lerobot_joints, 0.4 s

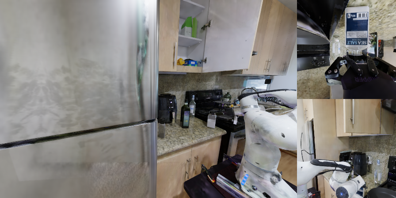R joints 41 -61 -98 -141 27 154 -115, 442 -317 155, 86 39 -33, -41 91 2, 55. Camera -155 665 499, 91 -37 -20, -38 -93 -1
{"j1.pos": 41.2, "j2.pos": -61.0, "j3.pos": -98.0, "j4.pos": -141.2, "j5.pos": 27.3, "j6.pos": 153.6, "j7.pos": -114.5, "grip.pos": 62}

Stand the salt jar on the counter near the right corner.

{"j1.pos": 43.7, "j2.pos": -64.5, "j3.pos": -98.8, "j4.pos": -141.6, "j5.pos": 25.4, "j6.pos": 154.6, "j7.pos": -115.6, "grip.pos": 18}
